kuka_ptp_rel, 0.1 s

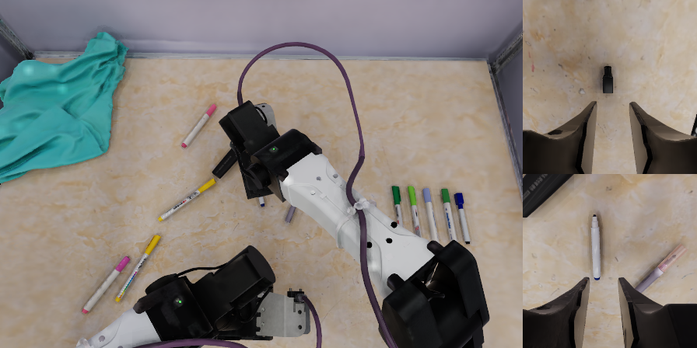R joints 37 129 110 -49 9 20, 405 -17 58, 36 10 -93, 26 -97 0, 32. L joints -55 93 60 -37 13 33, 171 24 63, -1 -40 -92, -100 1 1, 31. Camera 163 -17 747, 36 1 -93, 1 -100 -1

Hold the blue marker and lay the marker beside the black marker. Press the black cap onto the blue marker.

R: PTP_REL {A1 0.11, A2 0.34, A3 0.49, A4 -0.22, A5 0.09, A6 0.24}
L: GRIP(31.6)
